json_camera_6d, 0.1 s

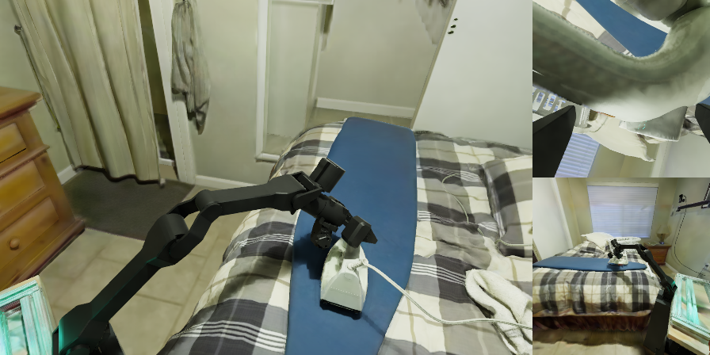R 240 134 752, 82 48 31, -21 -25 94, 86. Camera 779, 3 -82 -58
{"arm": {"position": [0.240, 0.134, 0.752], "rotation": [-0.533, 0.839, 0.108, -0.209, -0.255, 0.944], "gripper": 0.086}}

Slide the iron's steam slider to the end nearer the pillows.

{"arm": {"position": [0.248, 0.137, 0.749], "rotation": [-0.526, 0.843, 0.111, -0.204, -0.252, 0.946], "gripper": 0.086}}
